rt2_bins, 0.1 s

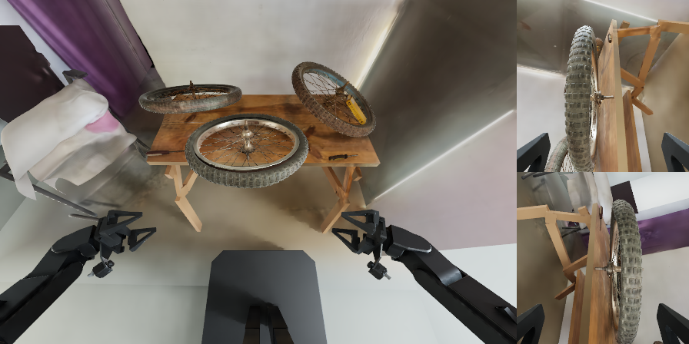R 324 -211 136, 41 90 -14, 31 1 95, 84. L 327 359 129, 41 -90 -11, -29 -2 -96, 84. Base. Camera 218 24 619, 50 0 -87, 0 -100 0

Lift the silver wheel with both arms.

0 128 128 128 128 128 128 37 128 128 128 128 128 128 40 132 128 128
